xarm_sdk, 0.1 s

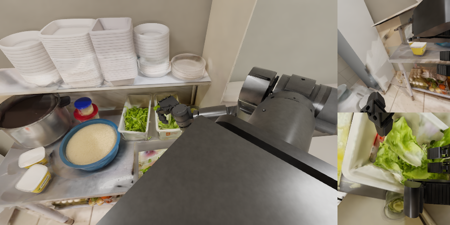R 470 -562 138, -9 -1 -100, -53 85 4, 88, tips -59 -44 148, -86 -145 146, -63 -166 144, -5 -90 64. L 437 390 193, 80 33 -50, 32 -94 -11, 129, tips -62 47 147, -94 191 126, -74 219 119, -11 105 32. Base. Head -48 48. Camera 36 -44 893, 43 -53 -73, -77 -64 1
right.set_servo_cartesian([470.5, -562.4, 137.5, 177.8, -5.0, -147.6])
right.set_gripper_position(606)
right.move_thumb(-59.1, -44.4, 148.0)
right.move_index(-86.0, -144.7, 146.5)
right.move_middle(-63.2, -166.3, 144.0)
right.move_ring(-5.5, -89.9, 64.1)
left.set_servo_cartesian([436.7, 390.1, 192.7, -167.8, -59.5, 8.4])
left.set_gripper_position(850)
left.move_thumb(-61.6, 47.1, 146.7)
left.move_index(-94.4, 191.4, 126.3)
left.move_middle(-73.6, 218.6, 119.1)
left.move_ring(-11.1, 104.9, 32.4)
base.move(0.0, 0.0, 0.0)
head.move(-48.0, 48.1)

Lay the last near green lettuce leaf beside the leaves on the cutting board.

right.set_servo_cartesian([470.5, -562.8, 127.5, 177.8, -5.0, -147.6])
right.set_gripper_position(514)
right.move_thumb(-58.9, -49.7, 146.0)
right.move_index(-81.6, -137.5, 145.0)
right.move_middle(-58.6, -158.5, 143.0)
right.move_ring(-5.5, -89.8, 63.8)
left.set_servo_cartesian([436.7, 390.1, 192.8, -167.9, -59.5, 8.6])
left.move_index(-94.7, 191.9, 126.1)
head.move(-47.8, 48.0)
